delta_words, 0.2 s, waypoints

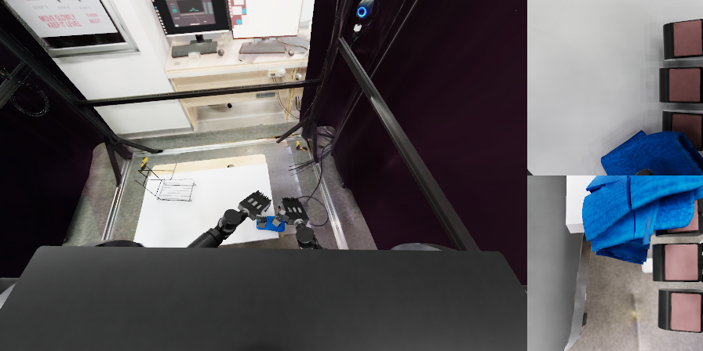R 71 988 296, -89 36 27, 45 75 49, 27, tips -20 93 160, -35 118 147, -39 139 124, -36 159 100. L -27 994 303, 76 59 -27, 20 -61 -77, 37, tips -22 -99 157, -31 -133 151, -38 -155 128, -37 -174 102. Base. Camera 1032, -1 86 51, 100 1 0

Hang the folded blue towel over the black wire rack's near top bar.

R right 1 up 1 away 2 tipaway 0 close 1t500500500i500500500m500500500r500500500 L right 1 down 1 away 2 tipright 1 close 7t501500500i498507494m498507495r499508494 B500500500
